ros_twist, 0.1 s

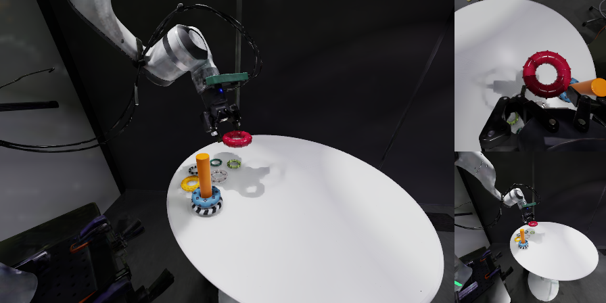R 603 -65 209, 1 -52 -86, -100 2 -3, 82. Camera 255 -416 428, 60 64 -48, 72 -69 -2

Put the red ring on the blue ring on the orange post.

twist: {linear: {x: -0.172, y: 0.036, z: -0.036}, angular: {x: 0.00, y: 0.00, z: 0.00}}
gripper: {position: 0.068}
